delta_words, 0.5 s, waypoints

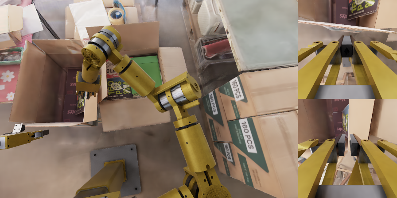R -255 703 194, -36 93 -4, 93 36 3, 10. L -430 728 22, 6 98 18, 99 -8 11, 0. Camera 1139, 7 96 26, 100 -8 0

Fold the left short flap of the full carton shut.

R right 27 down 2 away 17 tipaway 0 close 1 L left 2 down 20 away 14 tipright 1
